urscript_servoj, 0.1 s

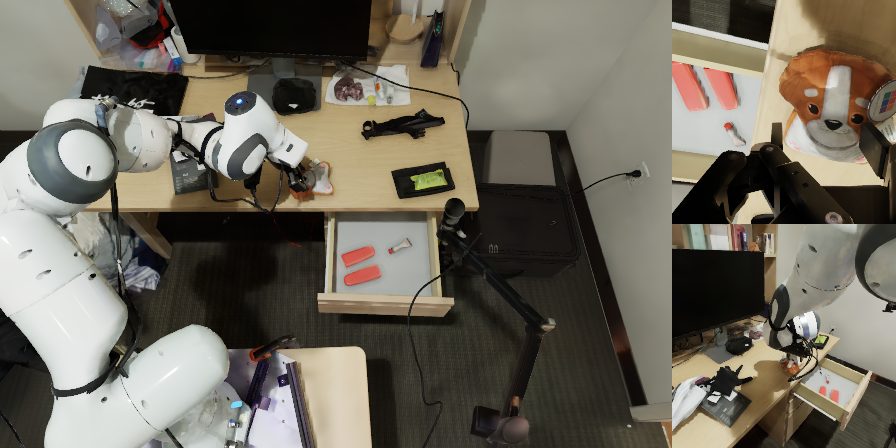R joints 35 51 -48 -117 42 155 44, 581 -204 84, 7 -30 -95, 99 17 1, 60. Camera -67 -272 1080, 45 -2 -89, -4 -100 0
servoj([0.6113, 0.8822, -0.8336, -2.0398, 0.7403, 2.6991, 0.7714])
rq_move(82)

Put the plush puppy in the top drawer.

servoj([0.6276, 0.9439, -0.8521, -1.9684, 0.7015, 2.6685, 0.8176])
